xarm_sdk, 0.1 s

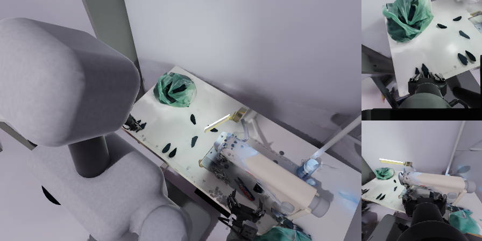R 292 -330 227, 78 23 -58, 26 -96 -2, 89. L 320 293 13, 35 -13 -93, -34 -94 0, 24. Camera -26 -281 1159, 39 32 -86, 62 -79 -2
right.set_servo_cartesian([292.2, -329.6, 227.2, -178.3, -54.6, 13.9])
right.set_gripper_position(850)
left.set_servo_cartesian([319.6, 292.7, 13.3, -180.0, -21.8, -20.0])
left.set_gripper_position(231)

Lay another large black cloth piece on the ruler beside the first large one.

left.set_servo_cartesian([319.6, 292.7, 13.3, -180.0, -21.9, -20.1])
left.set_gripper_position(354)
